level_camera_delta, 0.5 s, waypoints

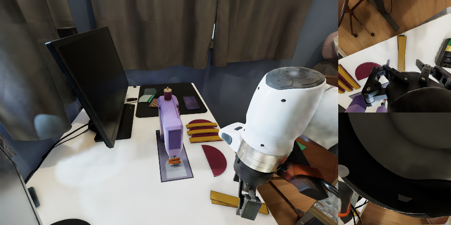R 182 423 212, -1 100 0, -27 0 -96, 89. Camera 460, -1 55 83, 100 2 0

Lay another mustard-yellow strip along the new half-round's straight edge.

R504520500499502498500
